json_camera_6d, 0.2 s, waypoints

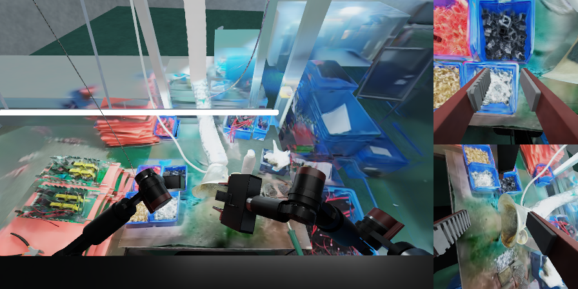R 10 169 577, -49 13 86, 24 -93 28, 70. L -194 183 738, -2 34 94, 100 -7 5, 37. Base. Camera 817, 0 -64 -77
{"right": {"position": [0.010, 0.169, 0.577], "rotation": [-0.838, -0.341, -0.427, 0.236, -0.931, 0.280], "gripper": 0.070}, "left": {"position": [-0.194, 0.183, 0.738], "rotation": [-0.078, -0.939, 0.335, 0.997, -0.066, 0.048], "gripper": 0.037}, "base": [0.000, 0.000, 0.000]}

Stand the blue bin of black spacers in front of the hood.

{"right": {"position": [0.010, 0.169, 0.577], "rotation": [-0.838, -0.341, -0.425, 0.236, -0.931, 0.280], "gripper": 0.070}, "left": {"position": [-0.195, 0.183, 0.738], "rotation": [-0.078, -0.939, 0.336, 0.997, -0.066, 0.048], "gripper": 0.038}, "base": [0.010, -0.002, -0.006]}
